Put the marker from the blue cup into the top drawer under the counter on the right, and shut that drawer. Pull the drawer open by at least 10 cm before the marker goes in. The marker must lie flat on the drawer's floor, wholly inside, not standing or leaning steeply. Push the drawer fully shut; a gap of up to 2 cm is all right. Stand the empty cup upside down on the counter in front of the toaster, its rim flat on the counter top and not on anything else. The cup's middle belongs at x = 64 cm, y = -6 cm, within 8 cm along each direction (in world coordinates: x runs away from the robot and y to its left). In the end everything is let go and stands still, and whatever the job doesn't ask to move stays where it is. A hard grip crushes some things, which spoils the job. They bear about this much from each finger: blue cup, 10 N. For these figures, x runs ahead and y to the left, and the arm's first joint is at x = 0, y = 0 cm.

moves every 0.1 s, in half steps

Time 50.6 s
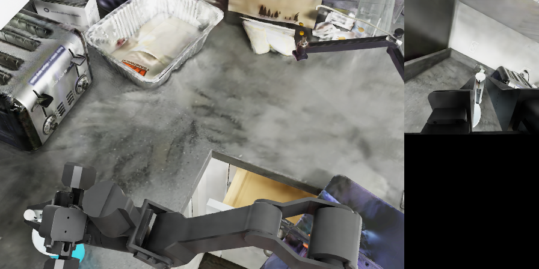C555 R432684341406523527515458589015

R500484500
R500496500
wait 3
R501502503
R503510512504500495500
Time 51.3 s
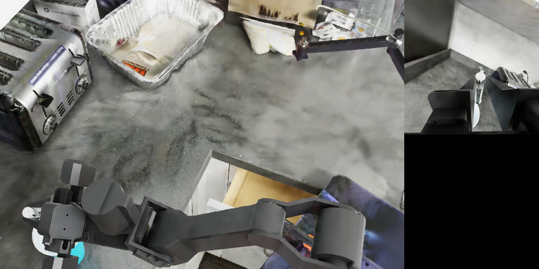C555 R432683342407523527515458589015

R508518523509500489500
R511526535512502481500
R516536544515502476500
R524544556517500470500
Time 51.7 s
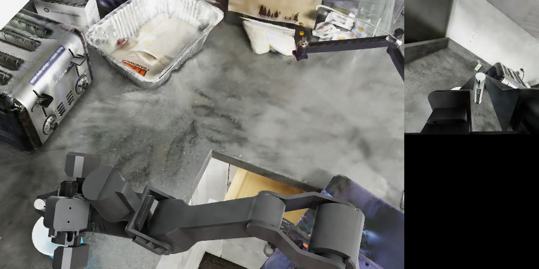C555 R435689349411533530509448585015

R532550562519498467500
R541554567518498462500
R549558569517496460500
R558560573519492456500
